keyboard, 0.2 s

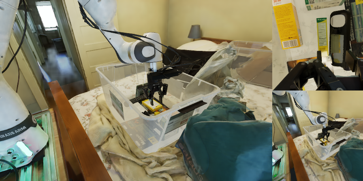R 93 427 603, 8 97 -24, -93 -1 -36, 48. Camera 544, -2 50 86, 100 4 0

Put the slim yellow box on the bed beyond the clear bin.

> d2 f5 q1 x1
